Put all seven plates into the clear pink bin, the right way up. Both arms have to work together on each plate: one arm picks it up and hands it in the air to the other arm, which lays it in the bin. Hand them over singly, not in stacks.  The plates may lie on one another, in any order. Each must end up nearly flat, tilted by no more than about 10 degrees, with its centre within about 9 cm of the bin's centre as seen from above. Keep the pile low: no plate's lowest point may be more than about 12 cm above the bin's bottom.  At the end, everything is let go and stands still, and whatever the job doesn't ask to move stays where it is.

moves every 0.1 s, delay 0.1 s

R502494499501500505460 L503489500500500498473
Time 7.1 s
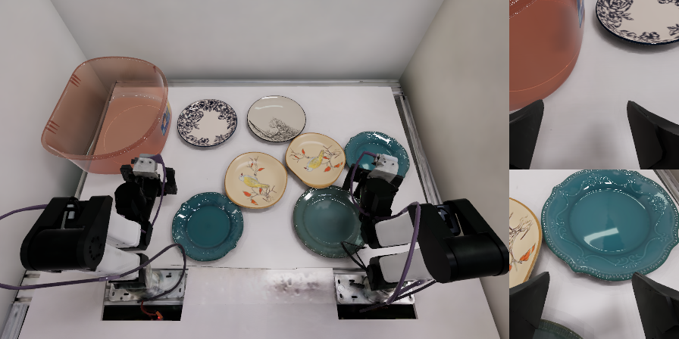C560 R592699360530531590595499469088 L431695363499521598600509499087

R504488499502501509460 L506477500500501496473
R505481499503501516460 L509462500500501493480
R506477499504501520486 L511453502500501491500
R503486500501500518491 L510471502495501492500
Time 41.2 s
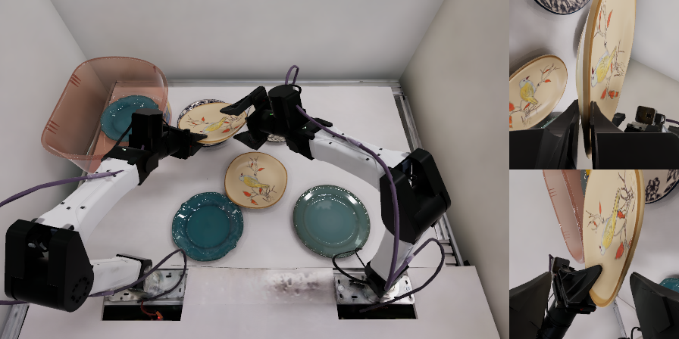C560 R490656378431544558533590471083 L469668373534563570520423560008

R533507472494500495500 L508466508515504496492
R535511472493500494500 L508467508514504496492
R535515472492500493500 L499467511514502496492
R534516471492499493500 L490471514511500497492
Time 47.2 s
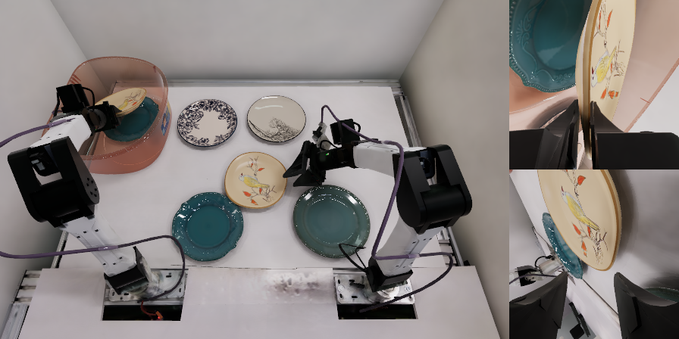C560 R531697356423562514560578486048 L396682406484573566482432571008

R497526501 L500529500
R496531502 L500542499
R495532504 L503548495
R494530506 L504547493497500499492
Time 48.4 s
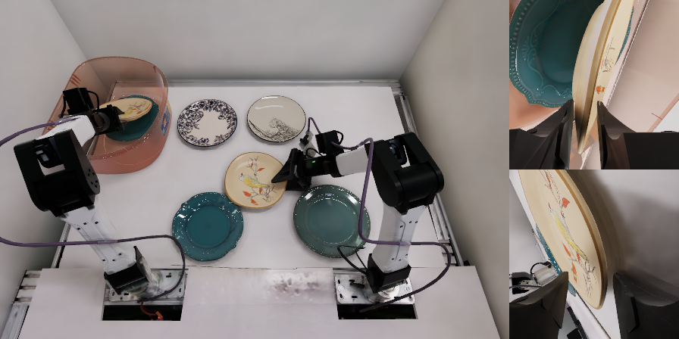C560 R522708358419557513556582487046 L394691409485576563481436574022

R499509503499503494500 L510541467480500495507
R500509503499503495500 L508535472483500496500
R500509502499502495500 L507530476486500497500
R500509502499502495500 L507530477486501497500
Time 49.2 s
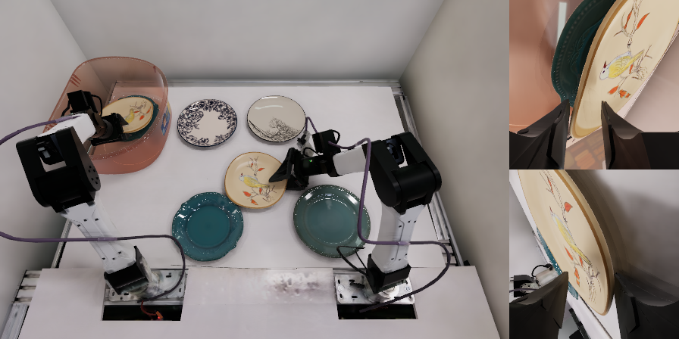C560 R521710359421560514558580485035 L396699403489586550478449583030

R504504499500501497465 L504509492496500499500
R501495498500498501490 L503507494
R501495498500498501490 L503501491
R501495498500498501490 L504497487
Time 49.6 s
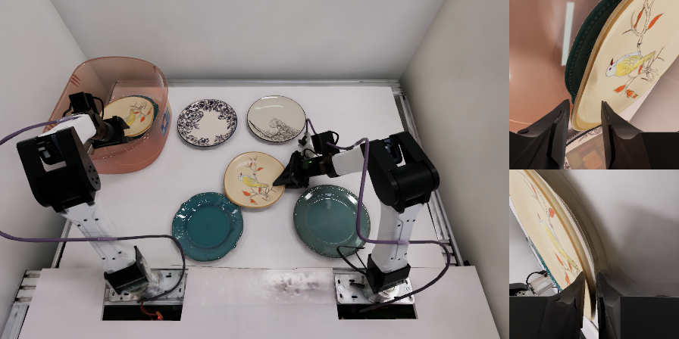C560 R522712359423562515560578484010 L397701400489588546478452585030

R501495498 L505481482
R501495498 L504462480503500501500
R501496498 L502456487505500501500
R500485498501499502490 L502443488507506503500
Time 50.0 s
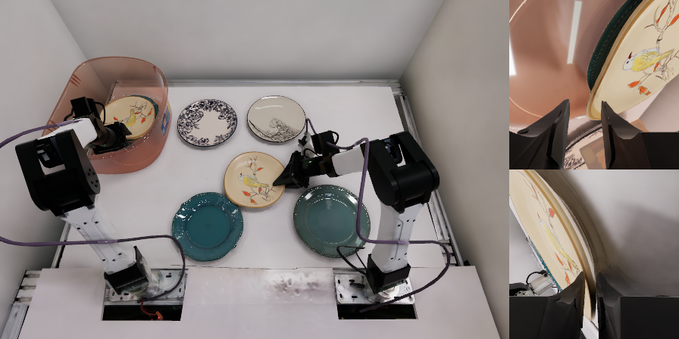C560 R522712359423562515560578484010 L399700395490589544478454586030

R499474498501499503490 L503441487506511503500
R498455499502499506490 L504436486506517503506
R496437500503499509491 L502424489509520504506
R492422505504499512492 L508419491512523505509
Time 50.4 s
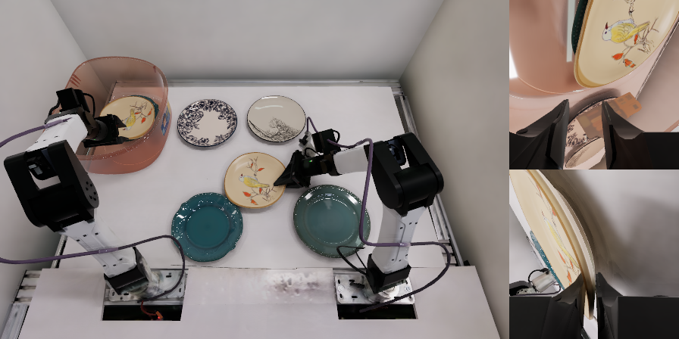C560 R523706358424563514561577482007 L399683392492586551489449585035

R489412508505499514493 L517420488513525505505
R487424511506498515493 L518444488509519503507
R482424516507499516493 L522458486508517502500
R478426518506499517493 L523468486508515501500
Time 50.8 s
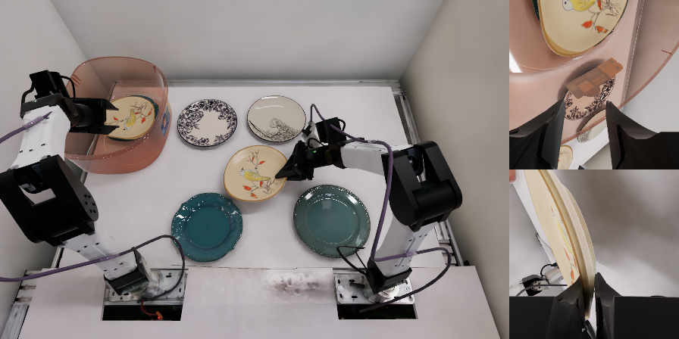C560 R522694359424563516560578483007 L403666391499580560508440580043

R476427517504498517493 L525471485508514501500
R478433514506498516493 L520476488507511500500
R472434518506498516493 L525479485507511500500
R466436520506497515493 L533482483507512500500
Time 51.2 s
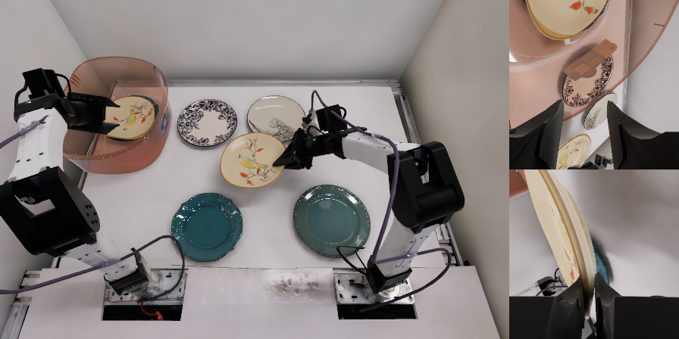C560 R520687364423561518558579480007 L407660388503576565516436575043

R468441518506497515493 L530487485506511500500
R465444525507498514493 L534483486509511501505
R465453527504499512493 L534482486511511501505
R461455532503500511493 L540486483511512501505
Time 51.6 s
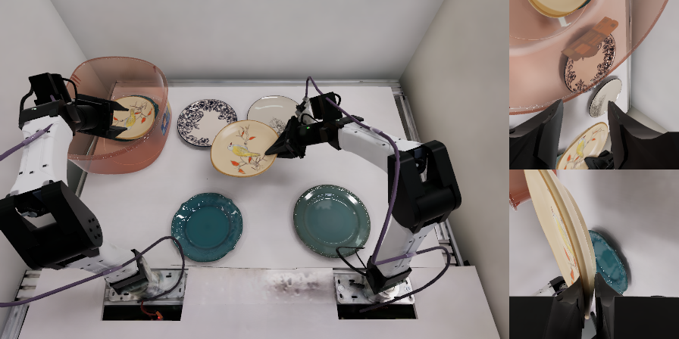C560 R513678369421558519555581481007 L416660382509574566523434571047

R457452534504500511493 L544484483512513501500
R458449533505501511493 L543482485514513501500
R460447533505501511493 L542484485514512501500
R464450529505501511493 L541485485513512500500
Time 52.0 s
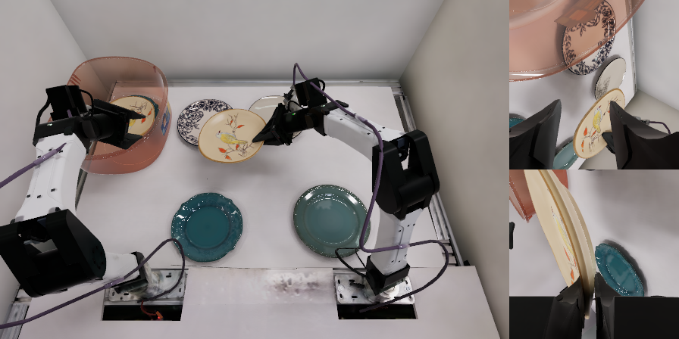C560 R503674379421559519555581480007 L430659375516570570531429563049

R468453525505501511493 L541485486513512500500
R477459516505500511493 L541485487513511500506
R482462510505499511493 L541486486513511499506
R486462506506498511493 L541486485513510498506
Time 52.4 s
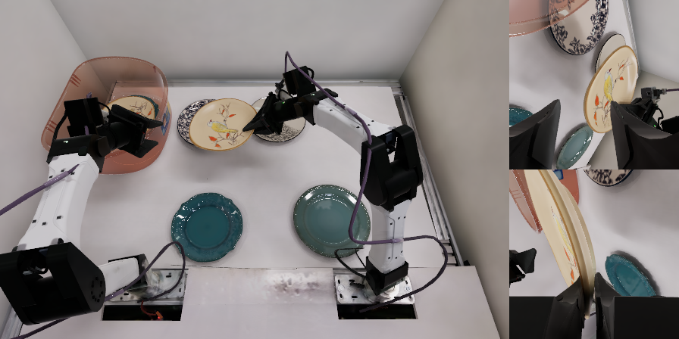C560 R499672384422559521555580479007 L441658370523565573539425554052

R486461507506498512493 L536486487512508498500
R486459507507498513493 L526487493510505498500
R485458508508498513493 L521487496509503498500
R486461507508498512493 L516489498508502498500
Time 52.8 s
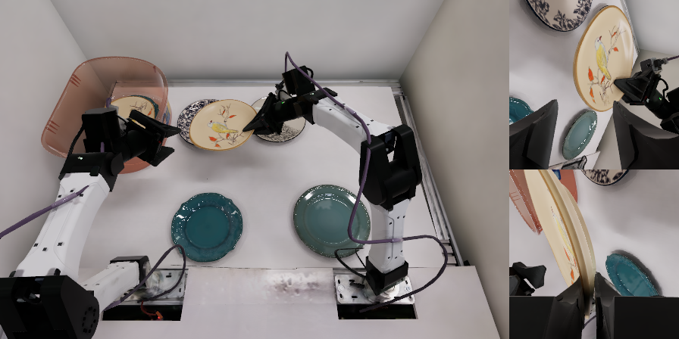C560 R498671384422560521555580476007 L453656364532558575544421543056

R488465505509497511493 L517491496507502498500
R490472503508496510493 L514490497507502498500
R493479501507496507493 L510489499507501498500
R496484501506498505493 L508490500506500498500
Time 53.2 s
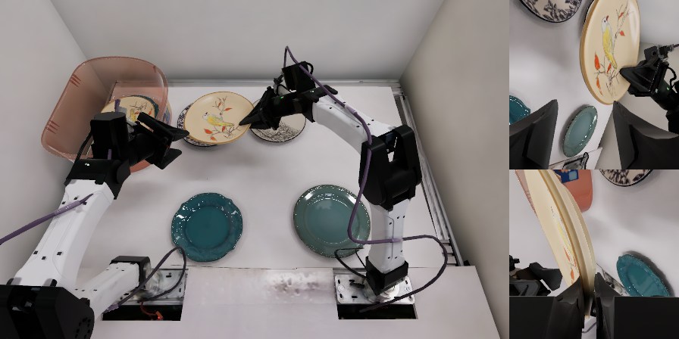C560 R496666385418554521550584478007 L458656362534556575546420539056

R498488502505499503493 L507491500506500498500
R500491502504500501493 L508491499505501498500
R501494501 L508491499505501498500
R502495500 L509490499505501498500
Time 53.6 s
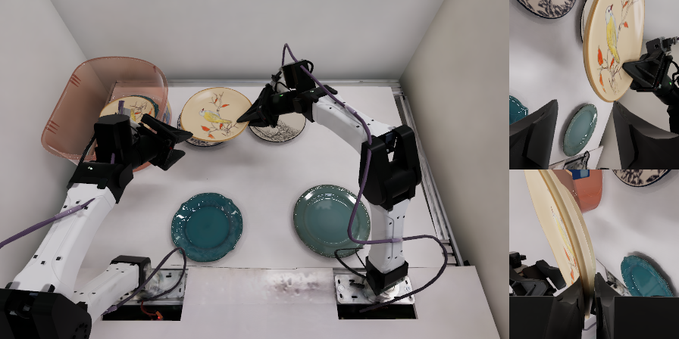C560 R495664386416550521547586482007 L461656361536555576546419536056

R502495500 L507491500505500498500
R502496500 L504491501505500498500
R502497500 L501491503504499498500
L500492503504499498500
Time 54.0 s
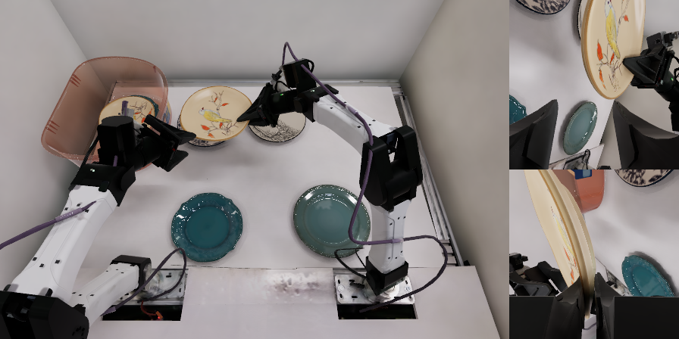C560 R495662385416549522547587483007 L462656360537554576547419535056

R501503501 L500492503504499498500
R501504501 L500492503504499498500
R501504501 L500493502503499499500
R501504501 L500494502
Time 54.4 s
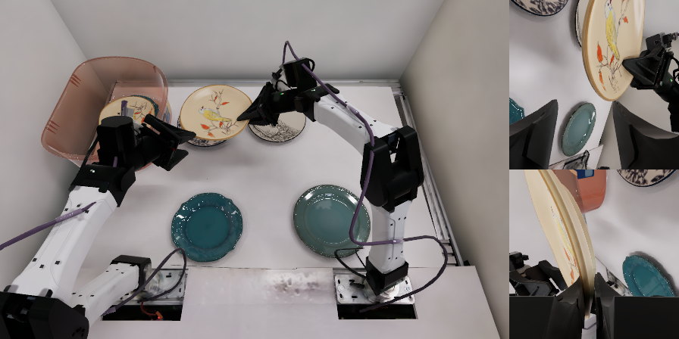C560 R495662385416549522547587484007 L462654361537552577546417533056

R501504501 L500497501
R501504501
R501504501
R501503501
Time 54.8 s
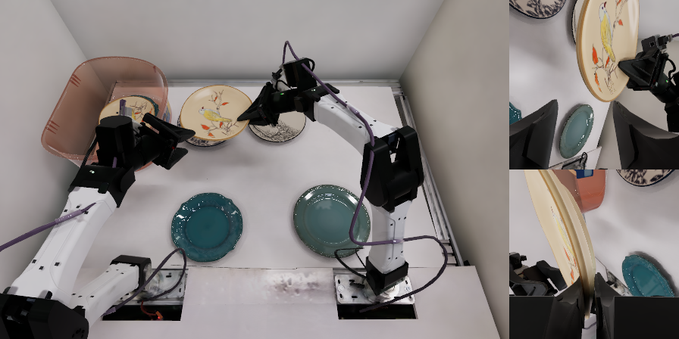C560 R495662385416550522547587484007 L462654361537551578545417533056

R500503501
R500503501
R500502501
hold
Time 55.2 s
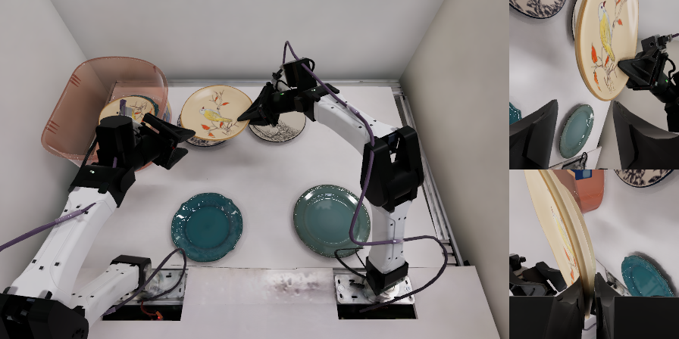C560 R495662385416550522547586483007 L462654361537551578545417533056

hold
L504503505499499497500
L508506509498498494500
L512510515496497491500
L514516518495496490500
L513518520493495489500
R500502500 L512517520494494488500
